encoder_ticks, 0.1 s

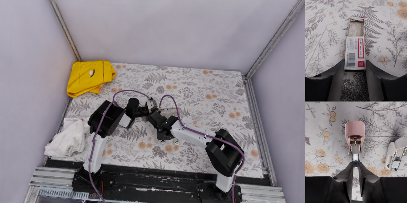R joints 52 109 73 -40 15 44, 246 -20 41, 36 3 -93, 10 -99 1, 12. L joints -23 130 54 59 47 11, 403 10 18, 32 -92 -22, -95 -33 -1, 37. Camera -106 25 987, 52 3 -86, 8 -100 2
2635,3285,2879,1590,2214,2550,12,1788,3533,2668,2718,2577,2176,37

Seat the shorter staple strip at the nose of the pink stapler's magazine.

2635,3287,2880,1586,2212,2551,9,1788,3533,2667,2720,2576,2176,35
